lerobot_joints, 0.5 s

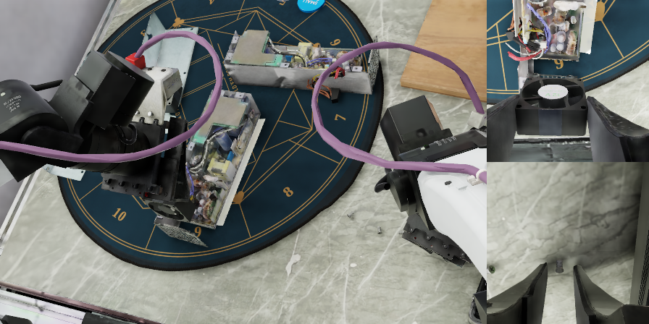R joints 24 91 49 -39 11 47, 242 -204 16, 23 -11 -97, -41 -91 1, 20. L joints -35 85 70 -56 -10 -27, 253 146 128, 36 -5 -93, -11 -99 1, 54. Camera 5 -206 701, 42 36 -83, 19 -93 -31
{"right_j1.pos": 24.0, "right_j2.pos": 90.6, "right_j3.pos": 48.6, "right_j4.pos": -38.9, "right_j5.pos": 11.2, "right_j6.pos": 47.5, "right_grip.pos": 23, "left_j1.pos": -34.7, "left_j2.pos": 85.1, "left_j3.pos": 69.6, "left_j4.pos": -55.9, "left_j5.pos": -10.0, "left_j6.pos": -27.0, "left_grip.pos": 62}

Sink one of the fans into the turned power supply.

{"right_j1.pos": 24.0, "right_j2.pos": 90.6, "right_j3.pos": 48.6, "right_j4.pos": -38.9, "right_j5.pos": 11.2, "right_j6.pos": 47.5, "right_grip.pos": 23, "left_j1.pos": -35.0, "left_j2.pos": 85.0, "left_j3.pos": 68.9, "left_j4.pos": -55.8, "left_j5.pos": -11.0, "left_j6.pos": -27.5, "left_grip.pos": 48}
